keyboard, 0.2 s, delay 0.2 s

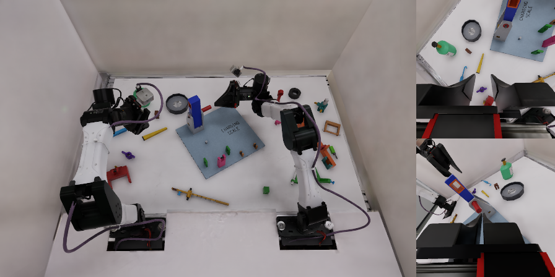R 29 816 648, -100 -1 -3, -3 51 86, 2. L -248 747 510, 47 66 59, 72 11 -69, 42. Camera 950, -1 87 50, 100 1 0

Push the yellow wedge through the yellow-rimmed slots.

R> x1 L> a13 f24 w5 i1 e5 l5
